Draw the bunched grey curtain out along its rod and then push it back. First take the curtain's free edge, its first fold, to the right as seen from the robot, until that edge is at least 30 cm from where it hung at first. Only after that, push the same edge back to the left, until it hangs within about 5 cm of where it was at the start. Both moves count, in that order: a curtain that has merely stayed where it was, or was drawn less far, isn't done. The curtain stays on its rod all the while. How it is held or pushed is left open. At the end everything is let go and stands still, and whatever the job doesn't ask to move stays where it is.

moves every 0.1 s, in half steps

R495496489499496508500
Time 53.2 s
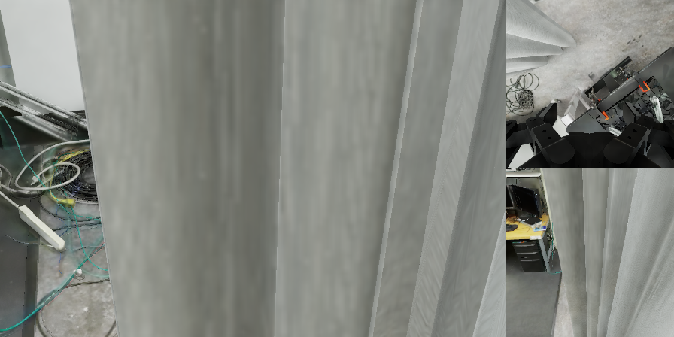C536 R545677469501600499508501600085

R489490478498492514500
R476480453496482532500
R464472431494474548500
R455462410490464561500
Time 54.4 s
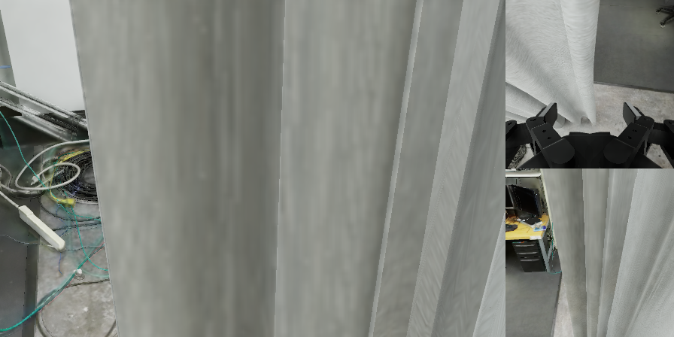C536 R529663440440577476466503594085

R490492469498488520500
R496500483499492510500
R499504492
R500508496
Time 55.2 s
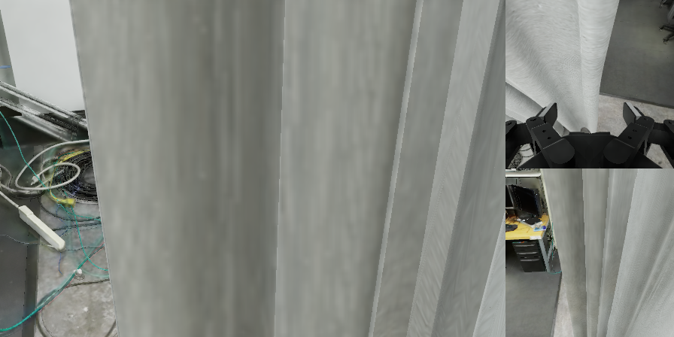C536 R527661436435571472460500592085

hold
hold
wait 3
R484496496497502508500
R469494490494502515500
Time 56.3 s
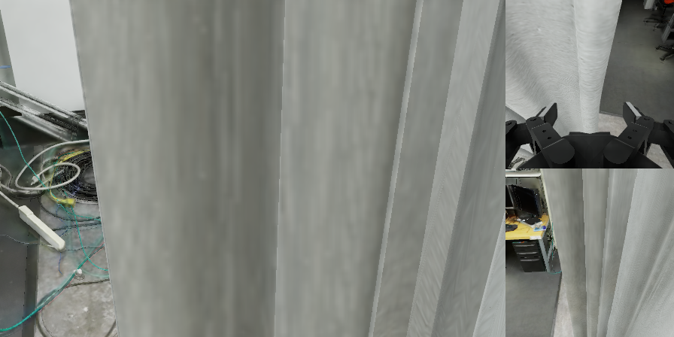C536 R519660433426559468461501592085

R390486464477500554500
R405490470482500544500
R428494477488500529485
R446496483494500517485
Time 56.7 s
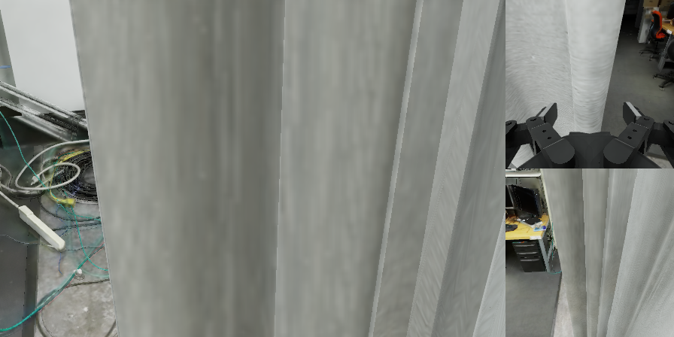C536 R505659429415538463461500592085

R465498488497500510485
R479498491
R487498494500500504494
R492498497
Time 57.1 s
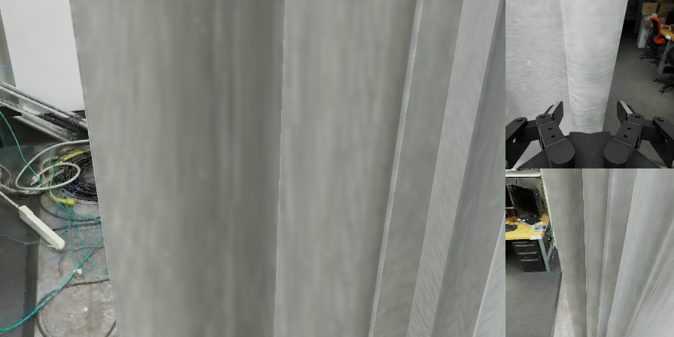C536 R502659428414535463461500592070

R494496497
R496496498
hold
hold
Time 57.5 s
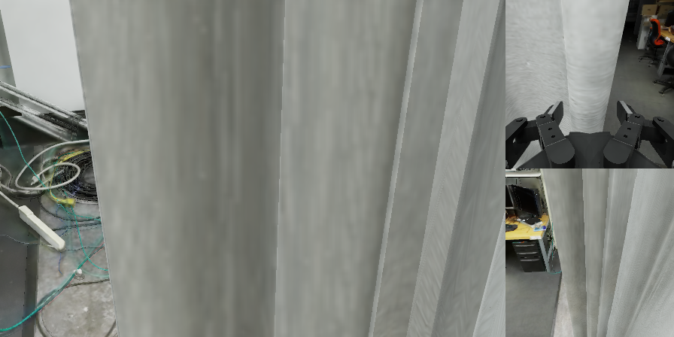C536 R502658427414534463461500592070

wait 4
R501502510
R500502520
R494502548
R489502573
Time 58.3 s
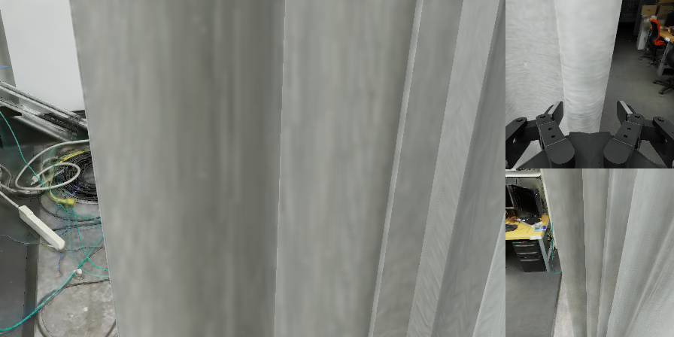C536 R501658429413534463461500592070

R481502606
R476502632
R473502656
R471502672
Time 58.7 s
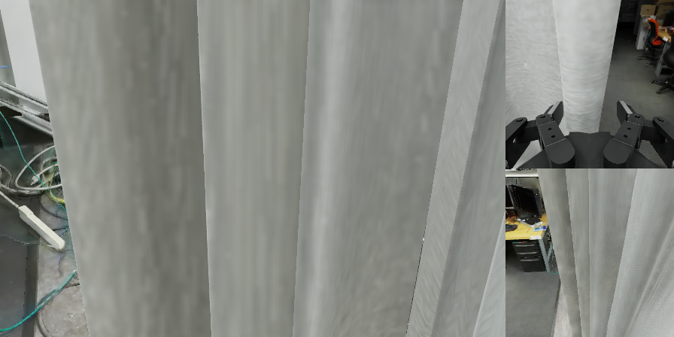C536 R498658444414534463460500592070

R469502682
R469504688
R468504690
R468504692
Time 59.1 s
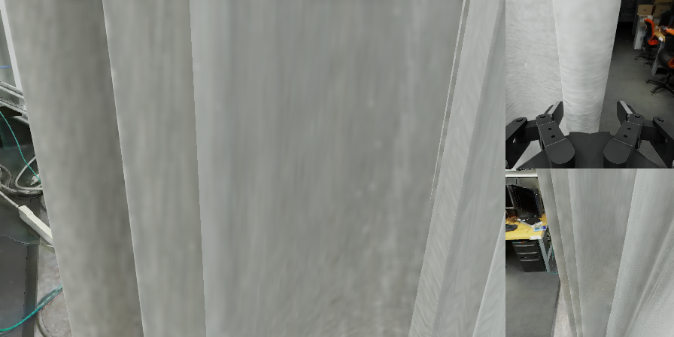C536 R494658463414534463460499592070

R470502692
R470502692
R471502688
R471502682
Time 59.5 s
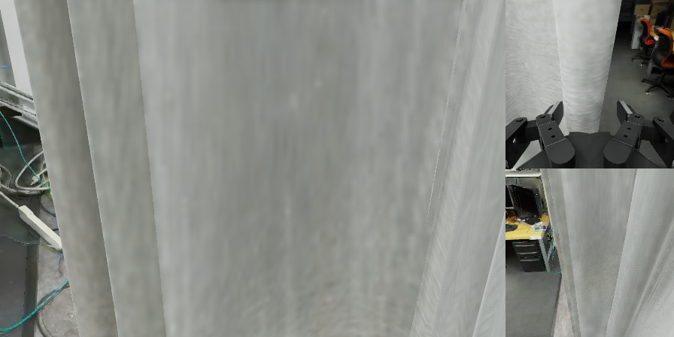C536 R490658485414534463460499592070

R474502664
R477502650
R481500619
R486500593
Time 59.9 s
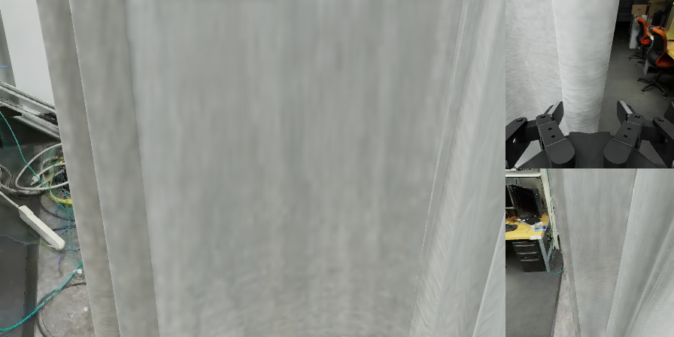C536 R487658506414534463460500592070

R490498561
R495500538
R497500522
R499500512
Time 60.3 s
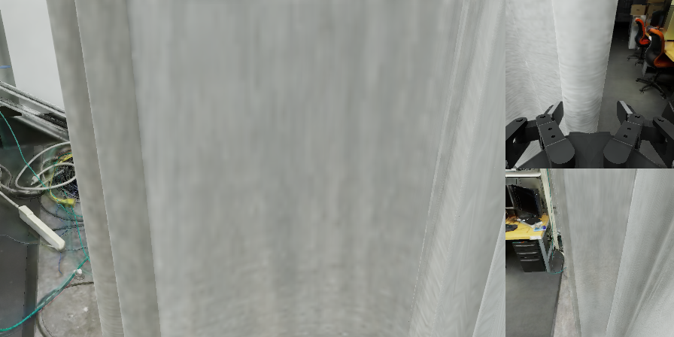C536 R486658511414534463460500592070

R499500506
R500500504
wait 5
R501500490
R502500480
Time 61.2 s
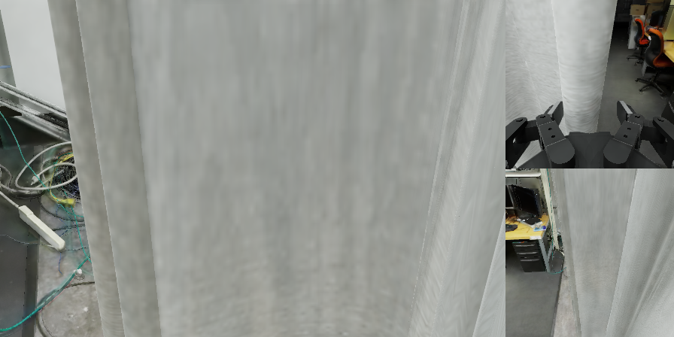C536 R486658512413534463461500592070

R508500453
R513500427
R521502394
R526502368
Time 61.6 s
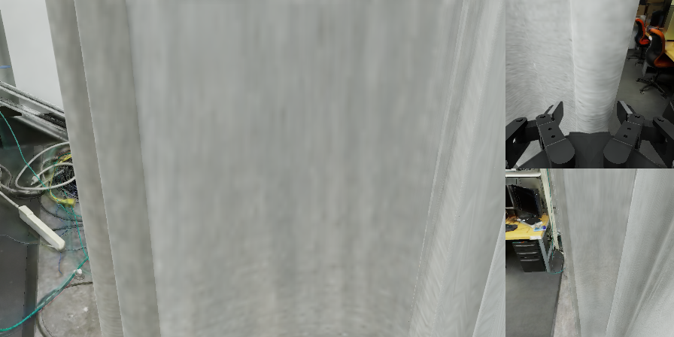C536 R487658505413534463461500592070

R531502345
R535502329
R539500319
R539500315
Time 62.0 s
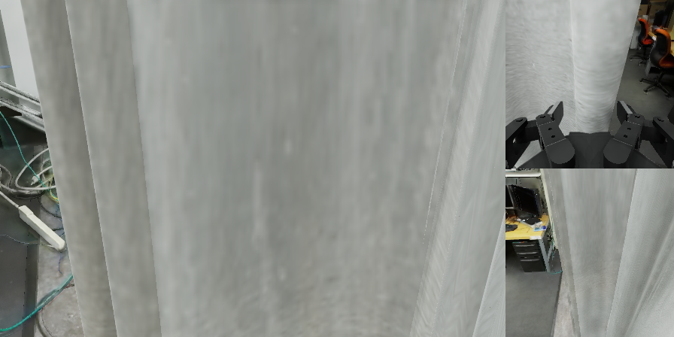C536 R490658489413534464461499592070

R542502312
R540500311
R540500311
R540500309
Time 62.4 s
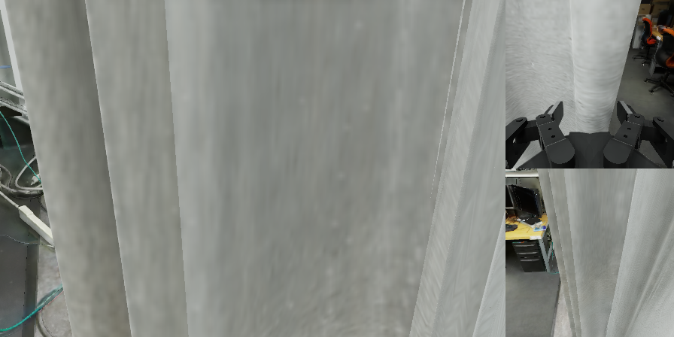C536 R494658464413535464461499592070

R539498315
R541498320
R537498335
R535498351
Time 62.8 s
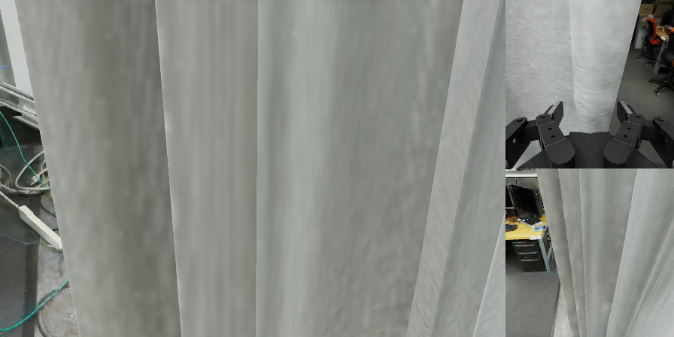C536 R498658443413534464461500592070

R529498381
R523500408
R516500437
R511500461
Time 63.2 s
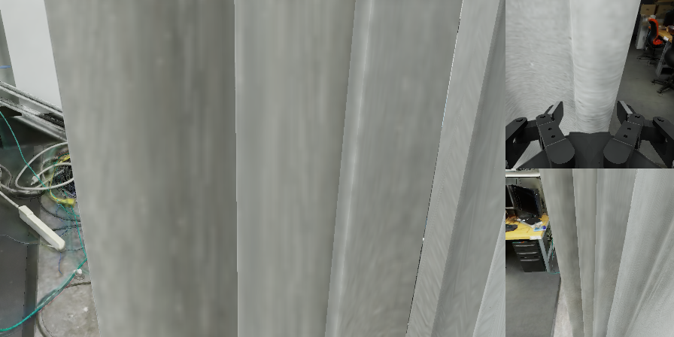C536 R500658432413534464461499592070

R507500477
R506500487
R505500493
R505500495
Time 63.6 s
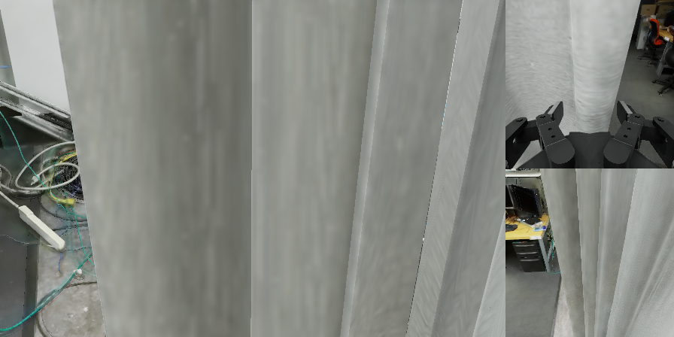C536 R501658430413534464461500592070

R504500497
R502498498
hold
hold
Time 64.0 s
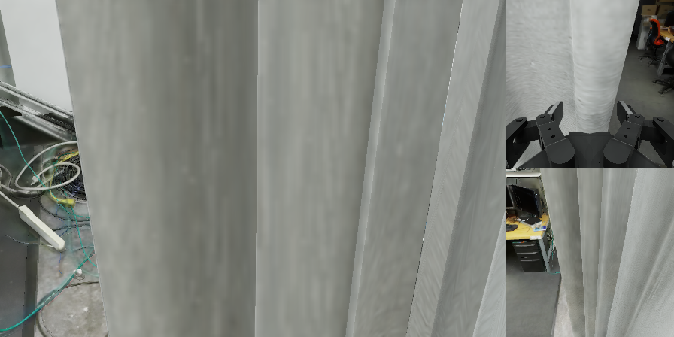C536 R501658429414534463461500592070

hold
hold
R519500510500500500515
R540500519500500500515
R572500533500500500515
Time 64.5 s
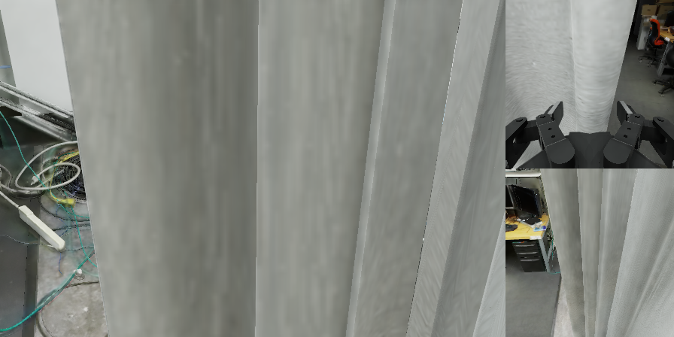C536 R503658430414534463461500592075

R597502544500500498515
R605504547500500498506
R603504545
R576506534
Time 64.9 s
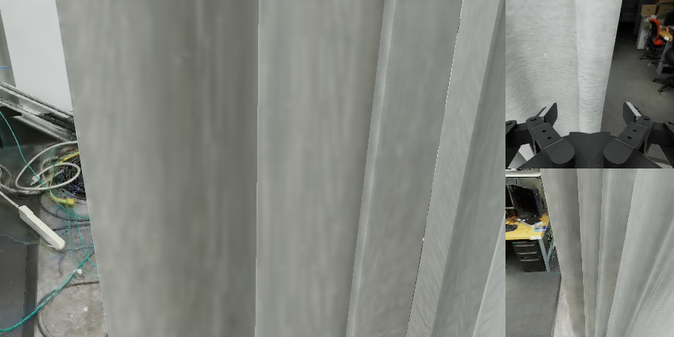C536 R515657435414534463460500592085

R552506523
R529506514
R515506508
R507506505
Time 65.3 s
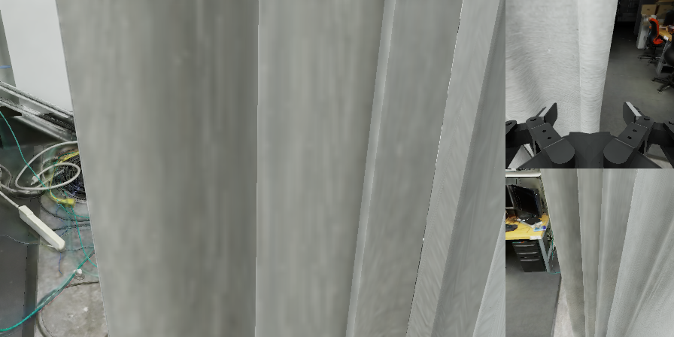C536 R519657437414534463460500592085

R504506502
R502506502
R502504502
hold
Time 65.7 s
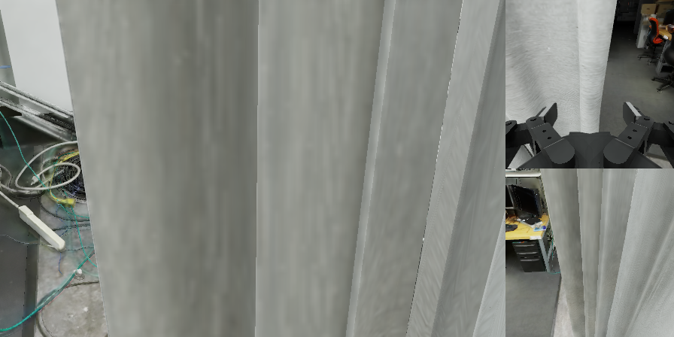C536 R520658437414535463460500592085

hold
hold
hold
hold
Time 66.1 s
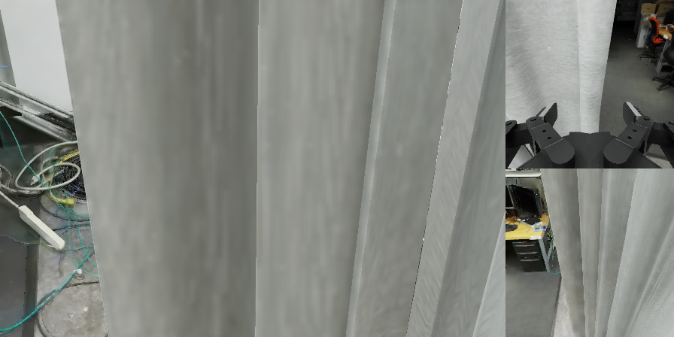C536 R520658437414535463460500592085

hold
hold
hold
hold
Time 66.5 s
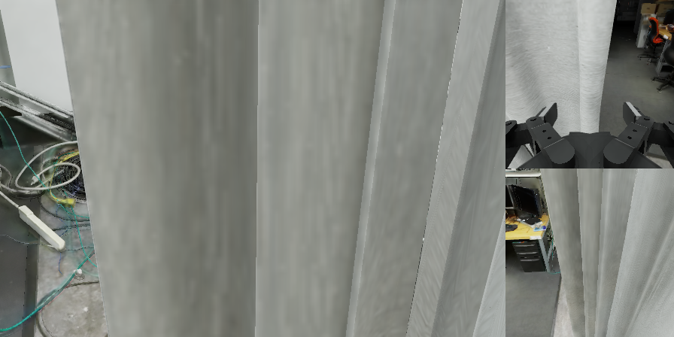C536 R520658437414535463460500592085

hold
hold
hold
hold
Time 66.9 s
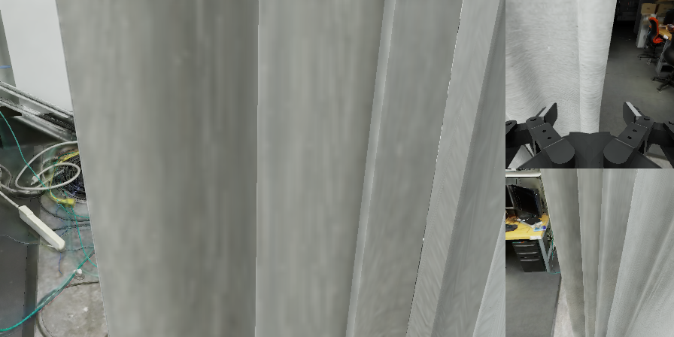C536 R520658437414535463460500592085

done
